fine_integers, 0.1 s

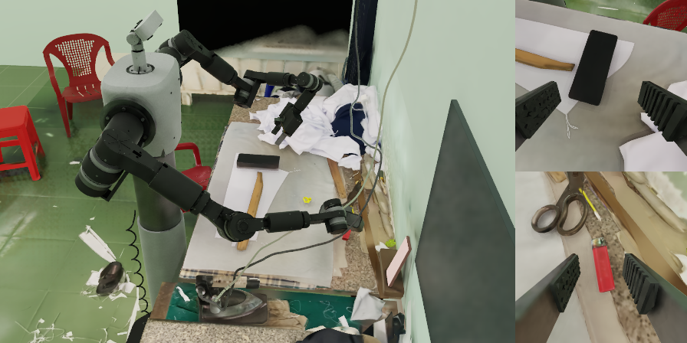R 707 -54 47, 25 58 -77, 92 -40 0, 44. L 418 405 130, -54 -14 -83, -25 97 0, 80. Camera 541 -1560 1297, -9 82 -56, 99 10 0
70741,-5380,4726,-22180,-14537,-7909,4433,41801,40548,13038,3155,-25299,948,8000

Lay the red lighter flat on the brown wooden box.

70741,-5378,4726,-22180,-14537,-7909,4334,41789,40547,13033,3170,-25294,934,8000
